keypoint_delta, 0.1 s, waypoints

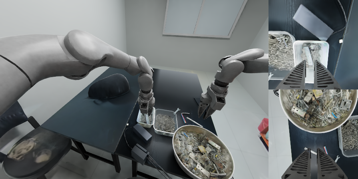R 424 532 447, 0 100 0, -94 -1 34, 20. L 85 588 513, 9 98 15, -97 5 23, 27. Base. Camera 669, 0 59 81, 100 0 0

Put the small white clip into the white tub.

R500499500505501498497501501 L500478502496500499505499498 B500500499
